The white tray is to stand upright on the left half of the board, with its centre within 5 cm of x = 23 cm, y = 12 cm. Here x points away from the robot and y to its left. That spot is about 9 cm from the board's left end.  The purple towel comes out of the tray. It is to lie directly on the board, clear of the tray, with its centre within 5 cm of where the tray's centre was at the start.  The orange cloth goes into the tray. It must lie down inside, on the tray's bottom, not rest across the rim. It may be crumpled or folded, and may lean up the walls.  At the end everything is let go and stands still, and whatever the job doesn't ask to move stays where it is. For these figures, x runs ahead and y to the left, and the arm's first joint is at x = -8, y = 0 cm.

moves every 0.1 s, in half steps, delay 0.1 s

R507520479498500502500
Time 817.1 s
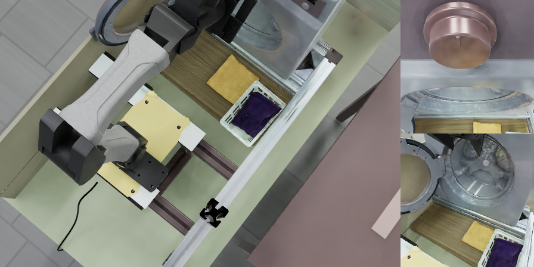C580 R514738356546566559578501437073

R512542458495500505500
R509548456493500505500
R506572446487498508491
R507584444487496510491
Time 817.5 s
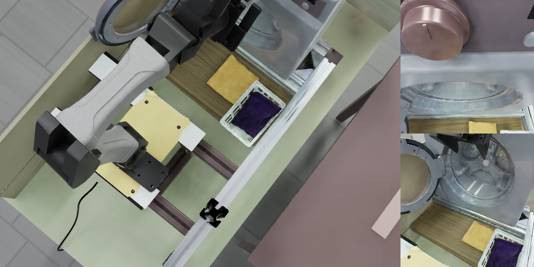C580 R516739352548565559577502436070

R509592432485496510500
R502574449487494510500
R500572451489492510495
R504574449491494509495
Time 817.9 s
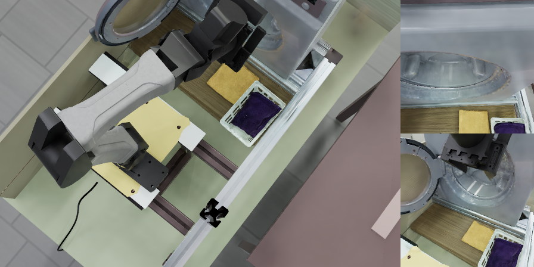C580 R519748343547569555576501435063

R506588436488496512500
R498574452489494510500
R501572453489492510496
R504578451490492512500
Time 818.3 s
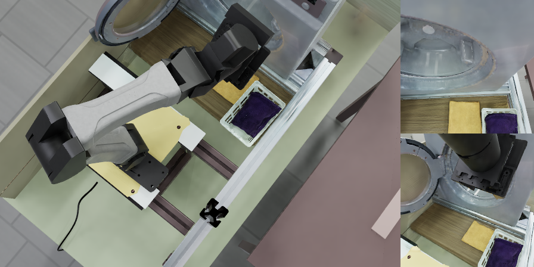C580 R522756335546572553575501434059

R508592438488494514500
R501584453488494514500
R499588454488494516500
R502590451490494516500
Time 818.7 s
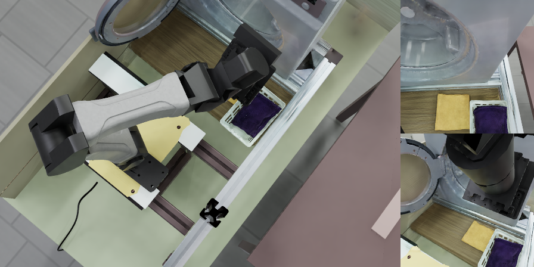C580 R526763327545574550575500434053

R507600440489496518500
R495588454489494518500
R495586456490492516493
R503586453490492514493
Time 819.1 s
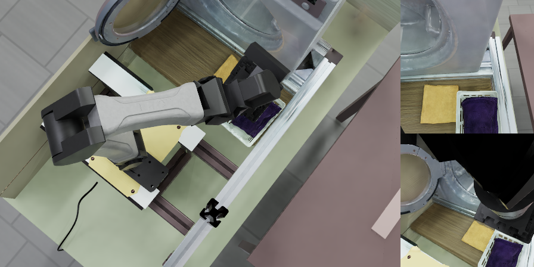C580 R530771320543577548575499433052

R503596443488496516495
R491586455491494518500
R488576461493494517495
R489568467494494515495
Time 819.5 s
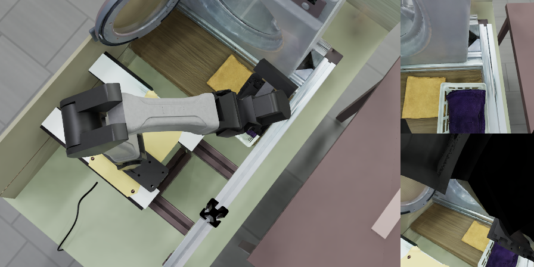C580 R535779313541580545575499434045

R489566469494496515500
R488560474496496513500
R486554478496496513500
R485550480496498513500
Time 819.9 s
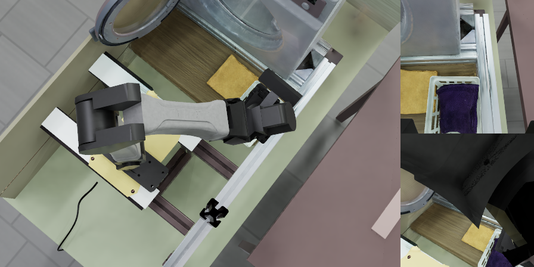C580 R537785308539581543575498434040

R483548482498498512500
R485544482498498511500
R485544482498498511500
R483544484498498512500
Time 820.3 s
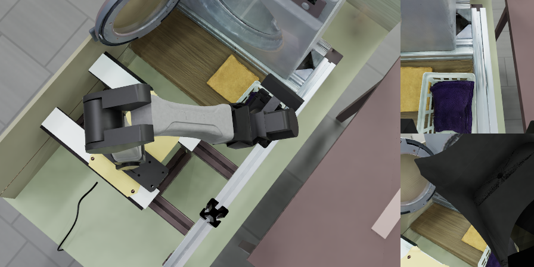C580 R538787306539582542576498434040

R482540487498498512500
R480534491500498510500
R481530495500498510500
R481528495500500510500
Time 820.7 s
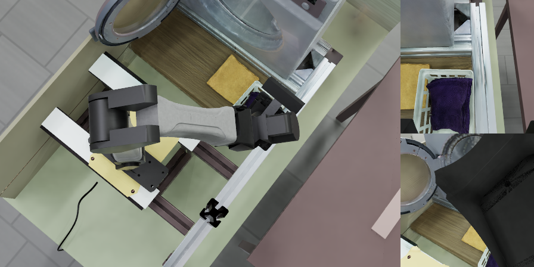C580 R538789305538583542576498435041

R481528495500500510500
R481528495500500510500
R481526495499500508500
R483520497499500506500
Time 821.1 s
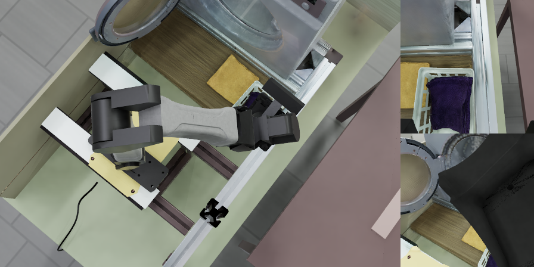C580 R538790305536583542576500435041

R486514498
R492508499
R496504499
hold
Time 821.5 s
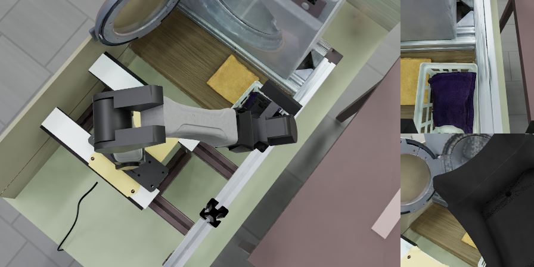C580 R536792305534584542576501435041

hold
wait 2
R521512515
R541526528
R540540532
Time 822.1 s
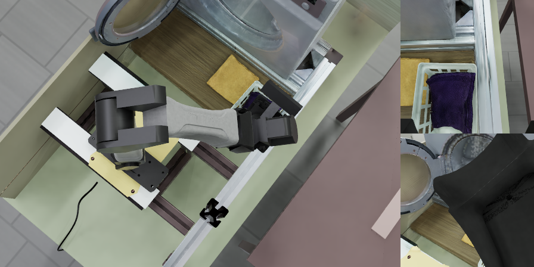C580 R537795305534584542576501435041

R539536530
R538526524501506496500
R533524519499506496500
R527516516
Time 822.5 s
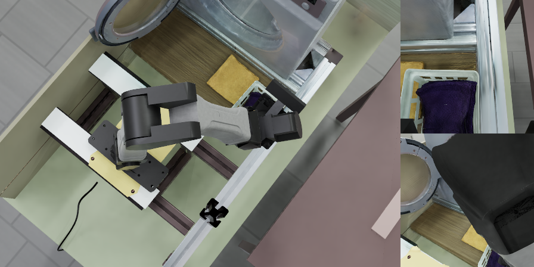C580 R540804308533584542576503436041

R523510515
R520500511500504498460
R520498511500502498460
R512498514502500500473
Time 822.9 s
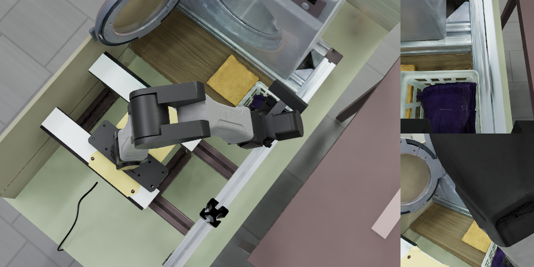C580 R542806309535584541575501434020

R506500515502500502486
R506500513500500502488
R506500513500500502488
R506498511500500500488
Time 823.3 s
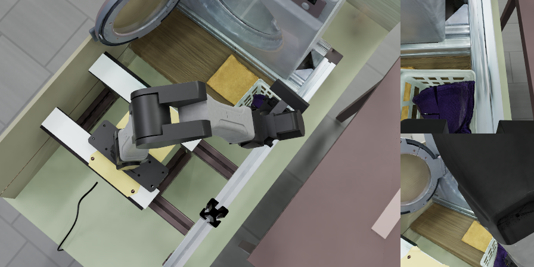C580 R543806309535584541575501434012

R506496511
R506494511
R506478513
R508462513
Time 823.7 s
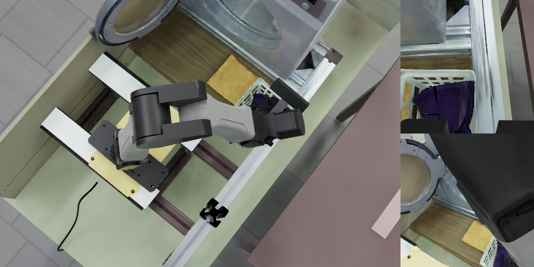C580 R542806310534584541575502434011

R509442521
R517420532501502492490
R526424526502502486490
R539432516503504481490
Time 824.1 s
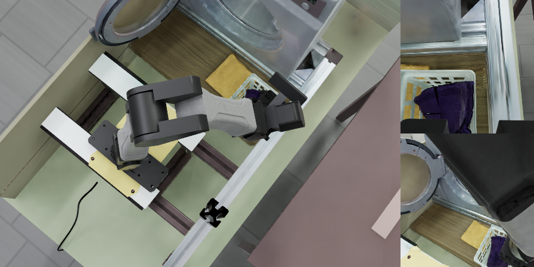C580 R539803313527587541576506435011

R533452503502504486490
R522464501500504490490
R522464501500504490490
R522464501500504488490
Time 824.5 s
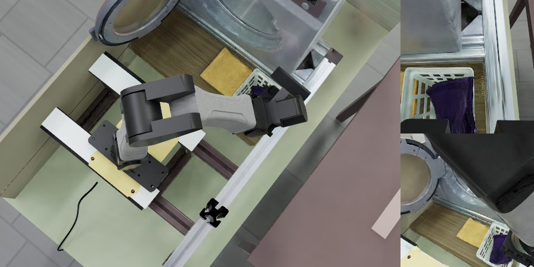C580 R540800314530586542576505435010

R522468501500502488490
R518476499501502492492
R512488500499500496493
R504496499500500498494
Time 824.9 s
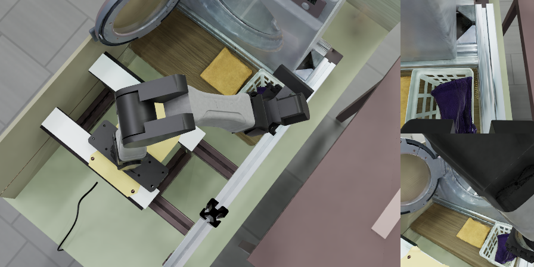C580 R543796314534584541575502434006

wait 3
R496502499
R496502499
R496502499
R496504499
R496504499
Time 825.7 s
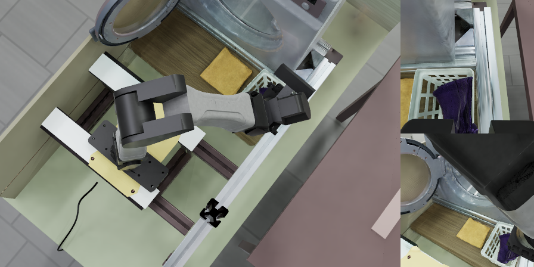C580 R544795314535584541575501434006

R496504501
R496504501
R496504499
R496504499
R496504501
R496504501
R496504499
R494512501
R494520501
R492528501
R490532502
R488530502499500506536
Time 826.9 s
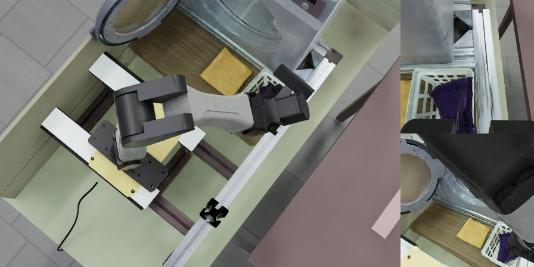C580 R544796314537583542575499434006

R486528502499500508536
R486528502499500508529
R488526502499500508508
R488524502499500508500
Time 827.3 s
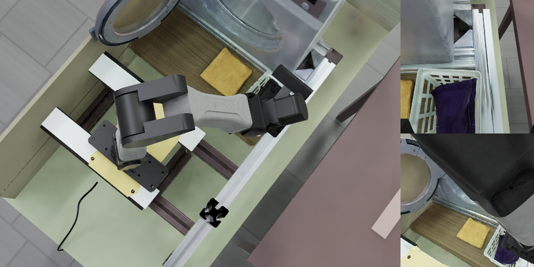C580 R544797314538583542575499434043

R488524502499500508500
R490520502499500508500
R494512501
R501504506
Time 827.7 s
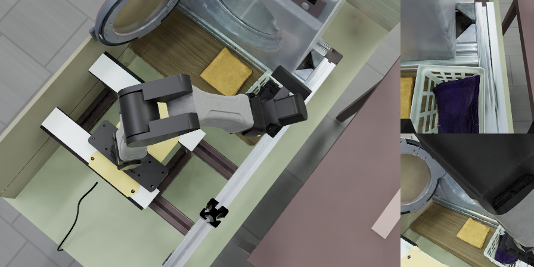C580 R543799315535584541575501434042

R508498511
R512494514
R517490516
R525484516
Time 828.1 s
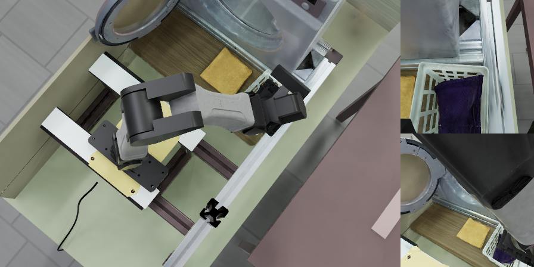C580 R542801316533585541576503435042

R529482516
R528482510
R523482506
R523484504
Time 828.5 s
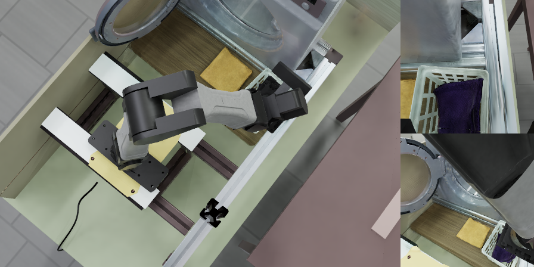C580 R542801317532585541576503435042

R523484504
R523484504
R519486503
R510492500
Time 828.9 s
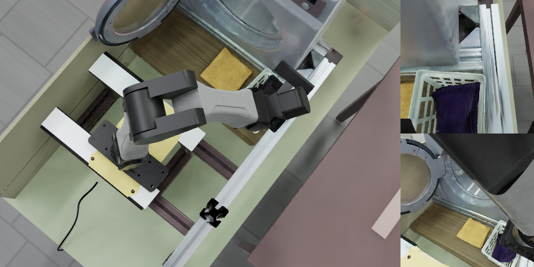C580 R544800318534584541575502434042

R504496499
hold
hold
hold
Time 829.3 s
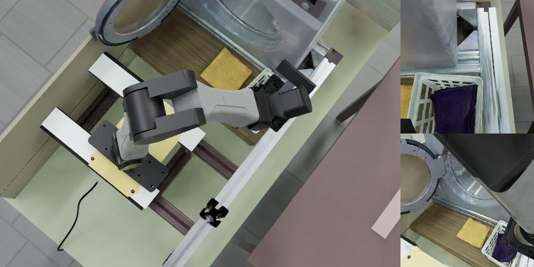C580 R545799318534584541575502434042

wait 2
R508506497500508500500
R515512494500516500500
R518526497500514500500
R516536501500510500500
R511534504
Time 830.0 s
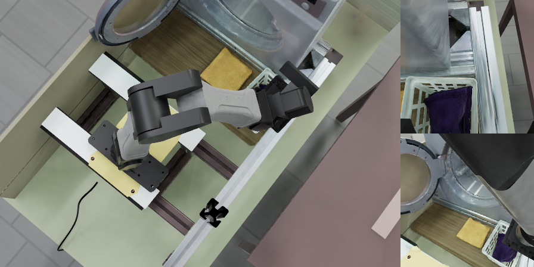C580 R547802318536584539572501431042

R507528505
R505514503500502498460
R504506501500500498460
R502504502500500498473
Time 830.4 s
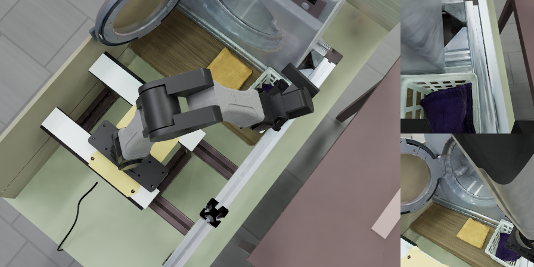C580 R548805318537585539571502429025

R502504502500500498478
R500504500500500500478
R502504500500500500478
R502502502
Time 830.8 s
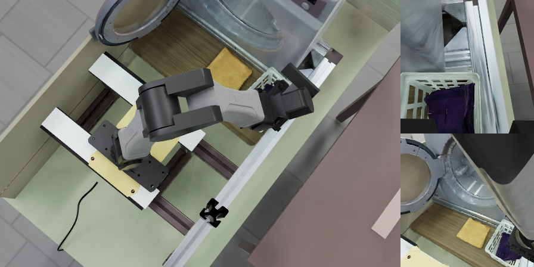C580 R548805318537585539571502429022

R500498502
R500482500
R498466500
R490446504
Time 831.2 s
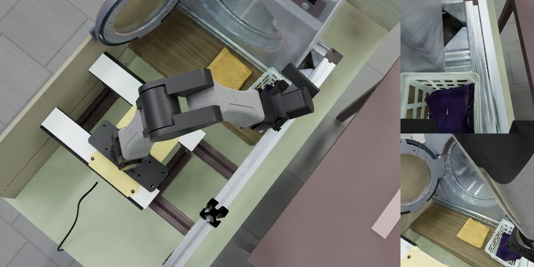C580 R548805318536585538571502429022

R483426505
R488434504501500494490
R500452502503500491482
R502470500501502494485
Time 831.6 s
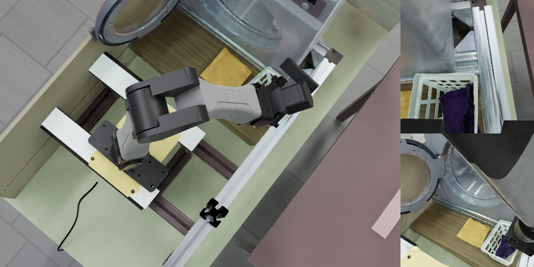C580 R545799319535585539571503430015

R500476498501502496486
R500476498501502496486
R500476498
R500478500
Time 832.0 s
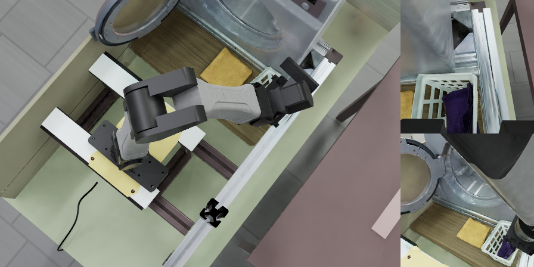C580 R545798319535585539571503429014

R502486500
R502492498
hold
hold
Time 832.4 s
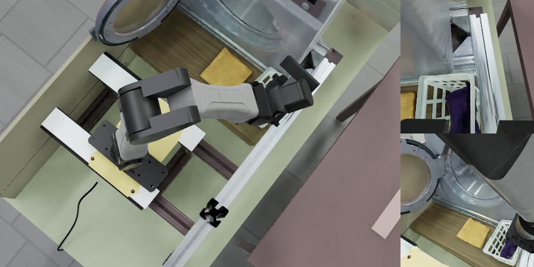C580 R546796319537585538570501429012

R496502501
R496502501
R496502501
R496502501
R496502501
hold
R496502501
R496502501
R496502501
R496502501
R496502501
R496504501
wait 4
R489494506510496511490
R480486511520494521490
R479476520528490526490
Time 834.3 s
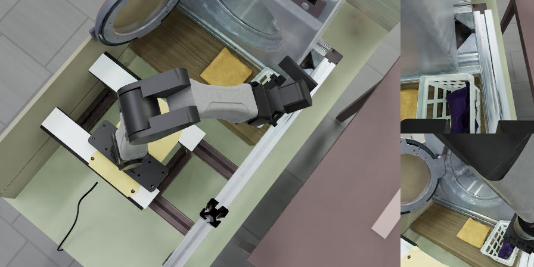C580 R542797319532586540571506430012

R498464525534490523490
R507460529538490520490
R501470530538488522490
R501488522527490516490
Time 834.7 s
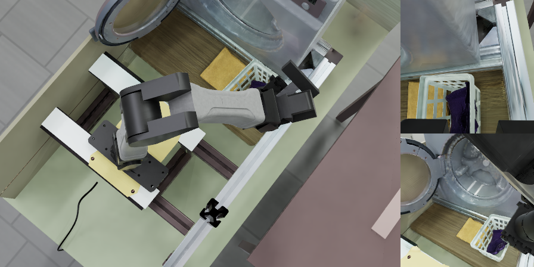C580 R537791322516583554570529434011

R510498515517492507490
R518500509508494501490
R521500503
R520504501
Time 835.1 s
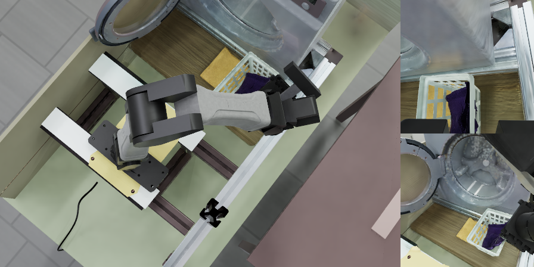C580 R535790324510579561569538439011

R520506499
R516504497
R510502498
R506500499
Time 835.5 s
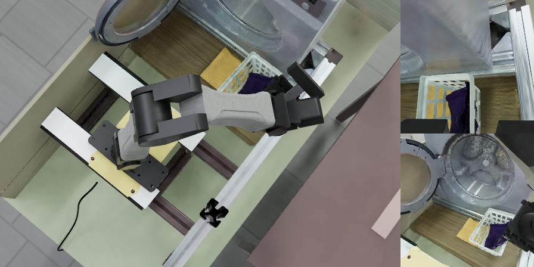C580 R537790324510578562570539440011

hold
hold
hold
hold
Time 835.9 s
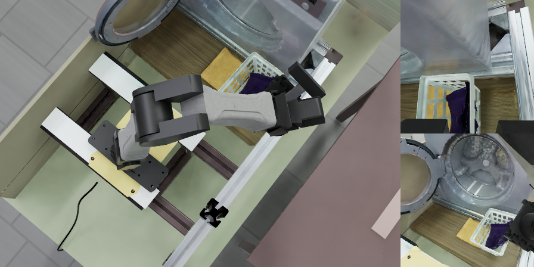C580 R537790324510578562570538440011

hold
R477504518503500504490
R453506538503498508490
R453508536503498508490
R430508545504498512490
R427502550506500509490
R418498556506500511490
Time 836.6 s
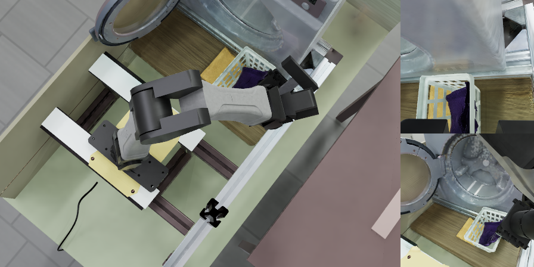C580 R533793328507578563571541442011

R414494560506500511490
R416496558506502511490
R416498556506502513490
R413502554504504514490
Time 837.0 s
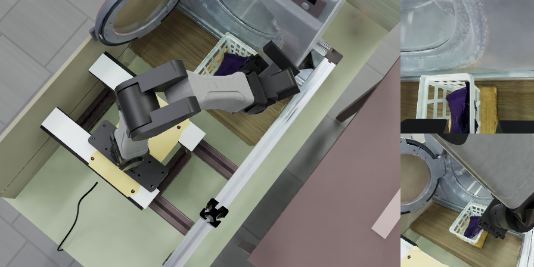C580 R521794339501576565571545446011

R413506552504504512490
R413508550502504512490
R416514546500506510490
R418518543497508507490
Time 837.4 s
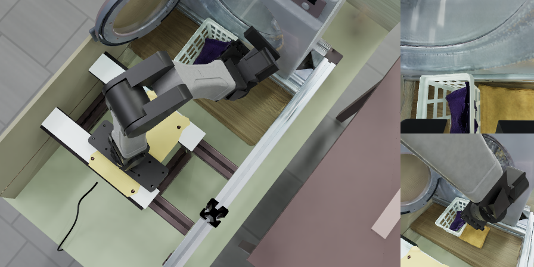C580 R510796349497574567571549449011

R425518536495510507490
R430520529495512507490
R439524526495512505490
R450530516495512505490
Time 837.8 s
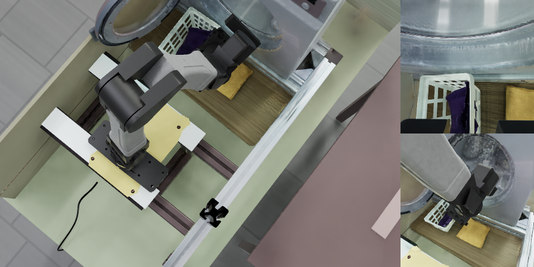C580 R499799357496573568570550450011

R458538505493510505490
R470536491491510506531
R473530482491508507531
R479520483493506505526
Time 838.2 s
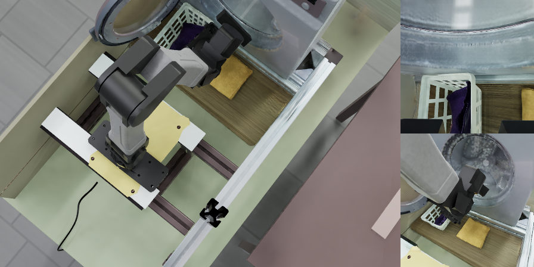C580 R496802361497573568569550449026

R481516485494504503505
R481516485492504503500
R481516485492504503500
R484514486494504503500
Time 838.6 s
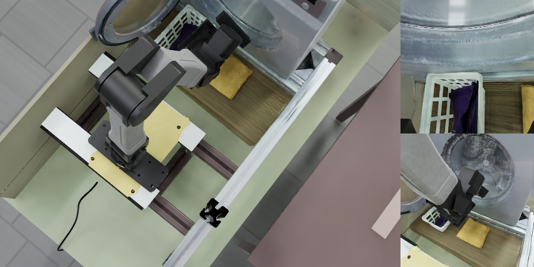C580 R495803360498574568568551447042

R491508491
R497498496
R502488500
R506474499
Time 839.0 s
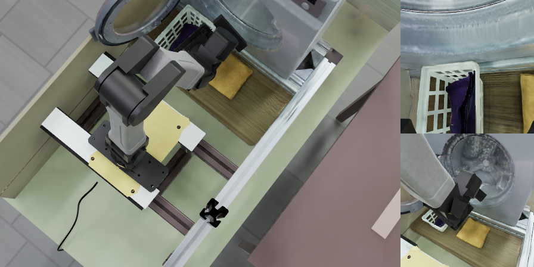C580 R493804358498575566567550445042

R508458499
R515442504498496486500
R522432513492494475500
R523436519490496461490
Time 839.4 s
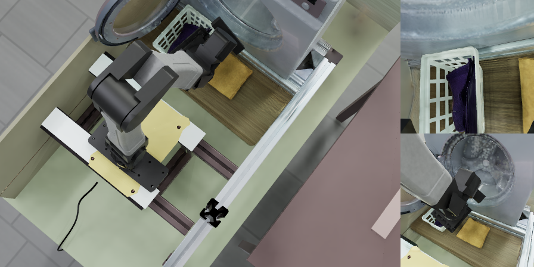C580 R490802354495580560565549441042

R520446523491496455489
R514458514491498459500
R518468511493502471500
R517472507494504477494
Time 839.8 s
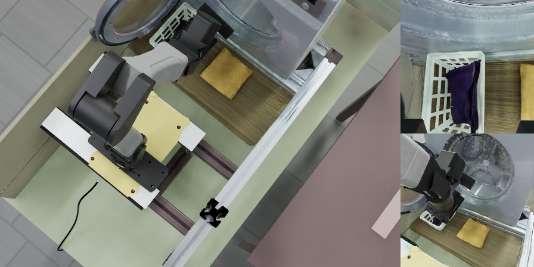C580 R489797355506584553574532441032

R513472508494504477494
R508466513496502474500
R508462515498502474500
R508464513498504476500
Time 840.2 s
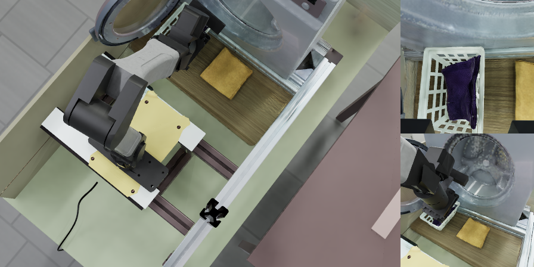C580 R487797354513587547577521440025

R514468514501504482500
R517470516504504487500
R517472518507504491500
R513470520509502494500
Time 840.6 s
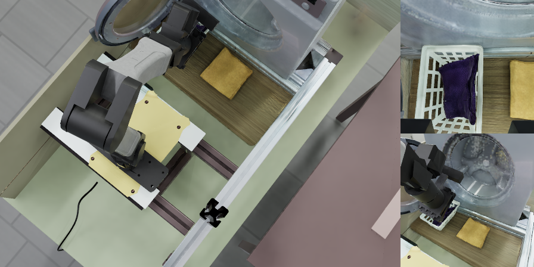C580 R487796353519588544578513438025

R511470520509500494500
R511470520510500496500
R509474521510500496500
R506482515506500497500
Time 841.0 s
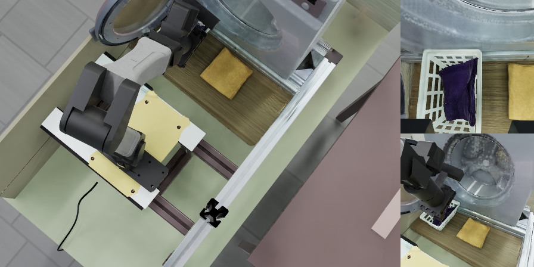C580 R488794355521587545577513438025

R503492506
hold
hold
hold
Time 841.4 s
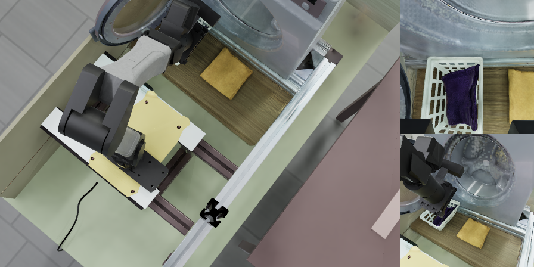C580 R489793356522586547578514438025

hold
R506508513502502498500
R513516528506504497500
R518526540505506495500
R518540538502508498500
R510548525498508500500
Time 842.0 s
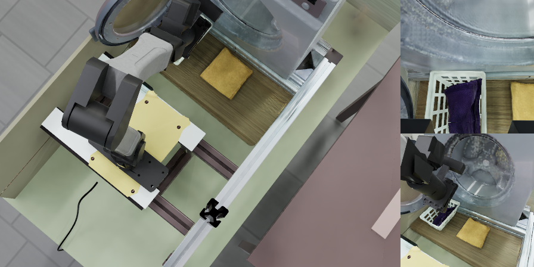C580 R491792361525582551577515438025

R506552515496506501500
R503552508494502501500
R501552504492502503500
R500550502492500503500
